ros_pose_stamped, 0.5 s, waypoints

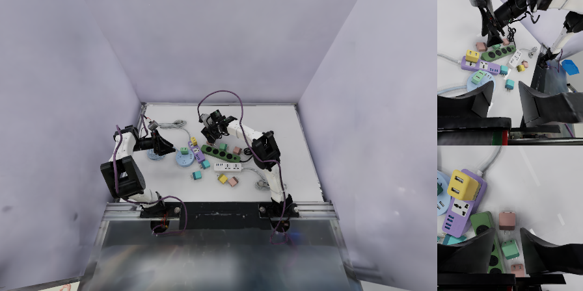R 419 47 68, 31 49 -81, 84 -54 -1, 52. L 276 243 198, 32 -91 -25, -75 -41 52, 56. Camera -167 11 944, 52 -1 -86, -1 -100 0
right_pose: {position: {x: 0.4190, y: 0.0471, z: 0.0684}, orientation: {x: -0.837, y: -0.454, z: -0.267, w: 0.151}}
right_gripper: {position: 0.0523}
left_pose: {position: {x: 0.2758, y: 0.2425, z: 0.1979}, orientation: {x: 0.747, y: -0.257, z: 0.381, w: 0.481}}
left_gripper: {position: 0.0555}

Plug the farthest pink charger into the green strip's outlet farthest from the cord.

right_pose: {position: {x: 0.4172, y: 0.0483, z: 0.0467}, orientation: {x: -0.839, y: -0.454, z: -0.260, w: 0.149}}
right_gripper: {position: 0.0525}
left_pose: {position: {x: 0.2757, y: 0.2425, z: 0.1977}, orientation: {x: 0.747, y: -0.256, z: 0.381, w: 0.482}}
left_gripper: {position: 0.0544}
